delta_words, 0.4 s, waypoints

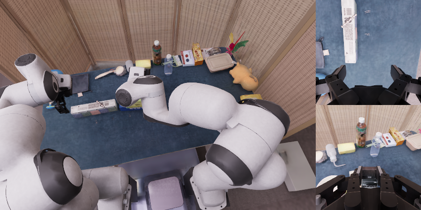R -66 804 568, 21 66 72, 98 -10 -20, 26. L -464 815 431, -1 100 0, 21 0 -98, 85. Camera 1101, -2 89 46, 100 2 0

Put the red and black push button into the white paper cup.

R left 65 up 37 away 8 tipaway 14 cw 4 tipleft 1 close 26 L left 1 up 2 near 1 cw 1 tipright 1 open 1
